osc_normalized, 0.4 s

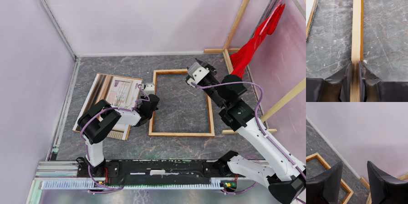R 313 -124 406, 83 56 8, 38 -65 66, 42. L 373 45 34, 88 -10 -47, -6 -99 11, 14. Camera -163 10 952, 50 3 -87, 0 -100 -3

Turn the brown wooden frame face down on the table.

[0.006, 0.112, -0.345, -0.346, -0.101, 0.266, 0.05, 0.004, 0.000, 0.015, 0.012, -0.006, -0.003, 0.04]
